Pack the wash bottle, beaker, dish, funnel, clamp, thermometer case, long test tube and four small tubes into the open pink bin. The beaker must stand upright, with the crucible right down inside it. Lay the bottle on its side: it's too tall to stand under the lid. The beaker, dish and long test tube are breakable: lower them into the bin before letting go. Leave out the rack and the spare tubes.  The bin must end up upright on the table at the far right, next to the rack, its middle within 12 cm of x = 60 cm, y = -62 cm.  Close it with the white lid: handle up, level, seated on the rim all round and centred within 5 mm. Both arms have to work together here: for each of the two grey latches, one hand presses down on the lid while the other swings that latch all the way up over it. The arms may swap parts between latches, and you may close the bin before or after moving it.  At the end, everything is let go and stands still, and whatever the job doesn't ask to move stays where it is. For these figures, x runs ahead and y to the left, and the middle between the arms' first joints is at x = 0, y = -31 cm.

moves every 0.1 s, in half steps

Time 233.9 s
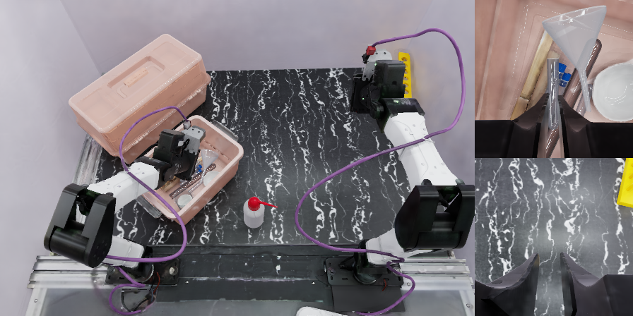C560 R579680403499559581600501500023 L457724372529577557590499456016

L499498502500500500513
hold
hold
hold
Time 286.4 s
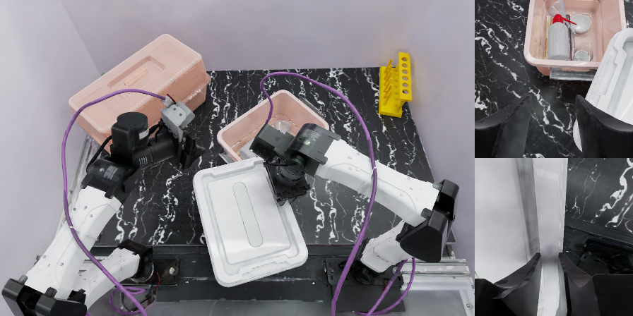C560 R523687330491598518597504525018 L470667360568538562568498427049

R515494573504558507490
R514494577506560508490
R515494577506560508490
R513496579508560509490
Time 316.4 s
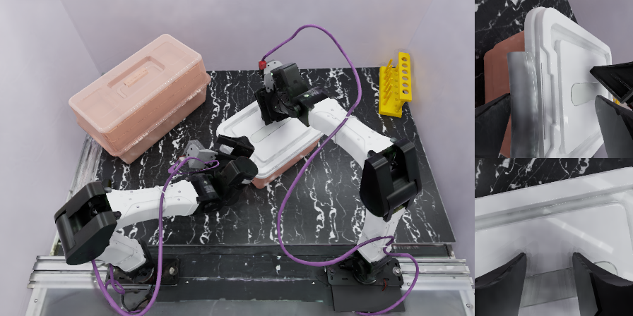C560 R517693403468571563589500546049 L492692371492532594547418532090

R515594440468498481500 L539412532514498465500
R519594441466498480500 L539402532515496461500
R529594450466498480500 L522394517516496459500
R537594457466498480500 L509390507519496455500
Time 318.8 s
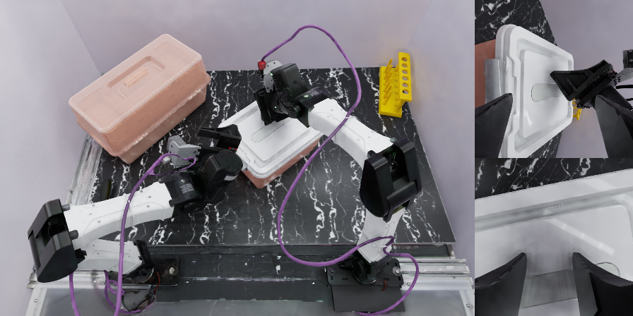C560 R517693403467570563589500547049 L487674368495527596531409528090

R542598456464500479500 L500502500
R542598456464500479500
R540598455464500479500
R540598455464500479500
R540598455464500479500
R533572464464500479500 L498510499506508508500
R527548470466502480500 L497522497510516515500
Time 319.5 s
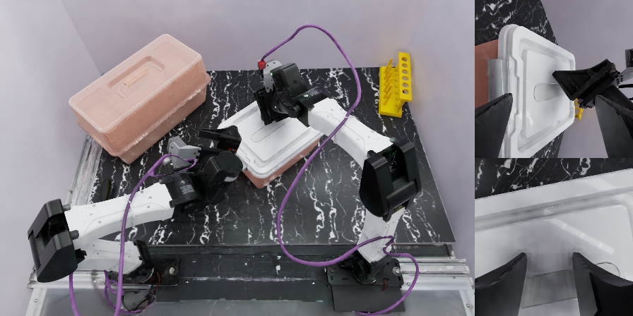C560 R517693403467571562589500547049 L486676367495527596533410527090

R521524477466502480500 L495530496514524523500
R518502482471504484500 L503516497518530524500
R518478487477506487500 L511506499523534523500
R520454489484508491500 L512506501524538526500
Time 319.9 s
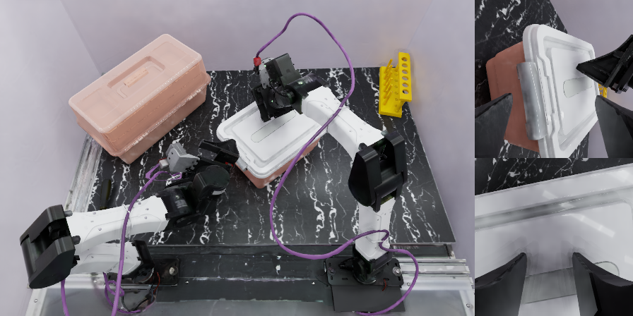C560 R517693402472580553589500546049 L484685365502523597550415518090

R543444475491510493500 L512506501524538524500
R562432466499512498500 L514500502524538524500
R575422463508514502500 L516492502524536519500
R586418454511516505500 L518488501524534517500
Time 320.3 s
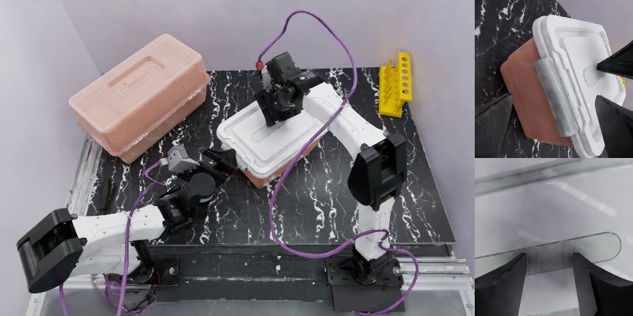C560 R522693395478587544589500545049 L483692365513518598564423505090

R595412458517522507500 L516490501524534517500
R595410467523524508500 L515494498524534517500
R571416485524520509500 L515488500521528512500
R571424485524522509500 L517490499520528512500
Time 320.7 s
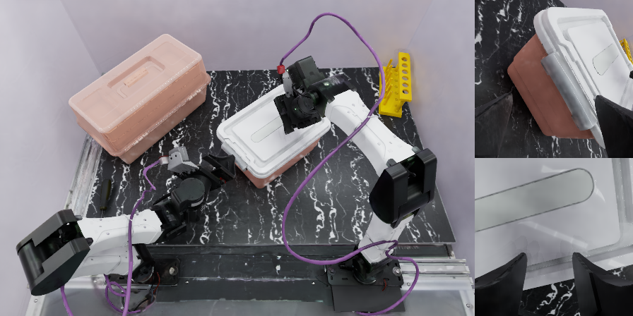C560 R534688386481587545592501539049 L482695364522513597571430494090

R575432484525522507500 L517492499521530514500
R589438473523526507500 L513504498520532518500
R575434486527522508500 L513500498518528516500
R575430486529524506509 L518496497519528514500
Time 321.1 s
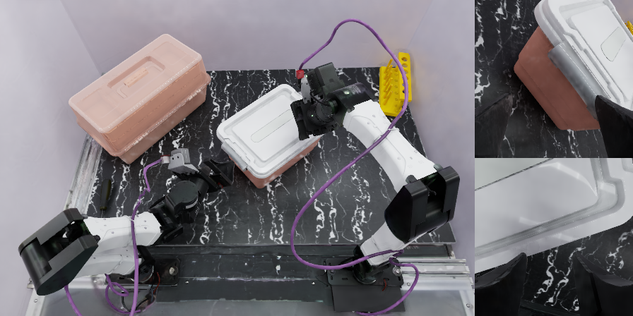C560 R544687379483587546595501532050 L481699363530512595576437484090

R576438482527524506509 L518494497521530514500
R586446475526526503507 L513502498522532517500
R575444486526522503500 L513496498519528514500
R573444483528522504515 L520492497521530512500
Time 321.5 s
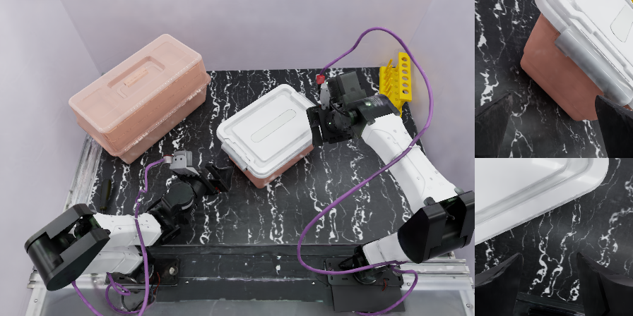C560 R554685372487586549597502524059 L480704363538512592580446475090

R577450478527522501515 L522486496523532513500
R586458468525524501511 L519496499524534517500
R572452479527522501500 L517492499521530512500
R571452477527520499515 L523486500524530511500
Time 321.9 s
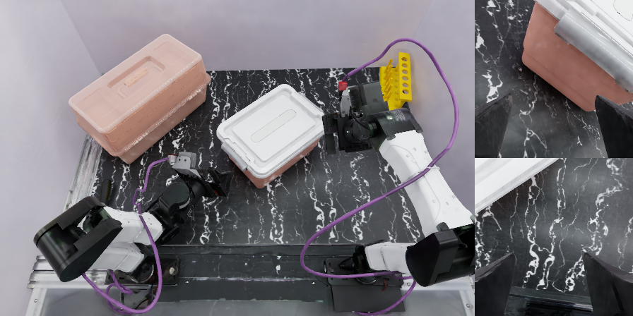C560 R564684366491585552599502514074 L480708363545513588582455465090

R572460473525518499515 L527484499526532512500
R583466463525520499511 L526488503527534516500
R568464472523516498500 L522484502524530511500
R562464472525514499500 L527482506527532514500
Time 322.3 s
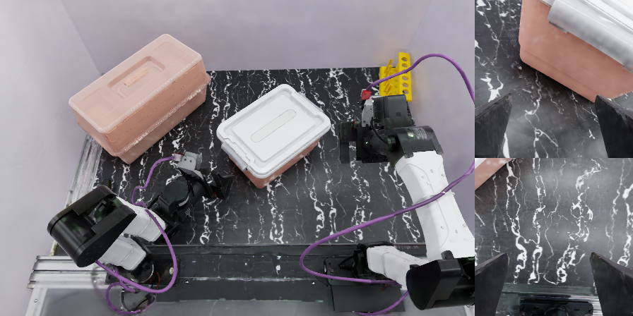C560 R574684359497583555600501504087 L481712363553514584581464454090

R555466476526510497500 L533482507527534516500
R557474475523512498500 L535488510528534518500
R541468487522508496500 L541484518530536519500
R524464503522504496500 L547474526533538516500
